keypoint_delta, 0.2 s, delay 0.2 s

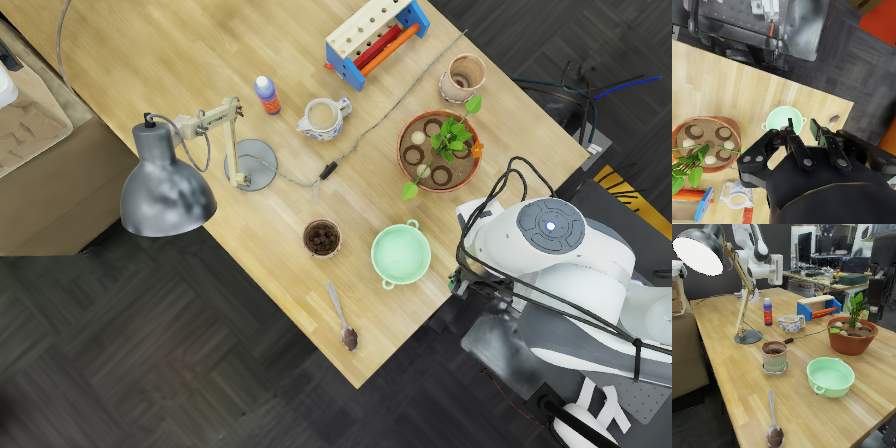R 245 777 -22, -1 98 -18, -49 -16 -86, 35. Camera 1051, 0 100 9, 100 0 0

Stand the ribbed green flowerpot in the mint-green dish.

R430524500497499514510506516
